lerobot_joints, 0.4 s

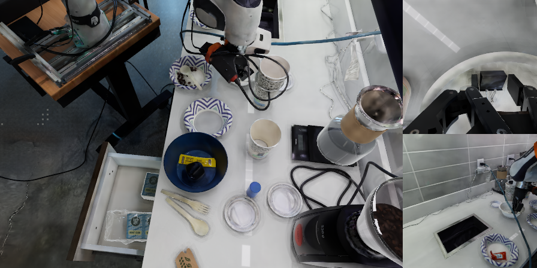R joints 16 29 -4 -105 14 131 -75, 614 168 20, -7 15 -99, -98 18 9, 42. Camera 924 -353 723, -31 34 -89, 75 66 0
{"j1.pos": 16.0, "j2.pos": 29.3, "j3.pos": -4.1, "j4.pos": -105.0, "j5.pos": 13.6, "j6.pos": 131.5, "j7.pos": -74.7, "grip.pos": 47}

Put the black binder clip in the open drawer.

{"j1.pos": 16.0, "j2.pos": 28.8, "j3.pos": -4.0, "j4.pos": -105.4, "j5.pos": 13.7, "j6.pos": 131.4, "j7.pos": -74.8, "grip.pos": 47}
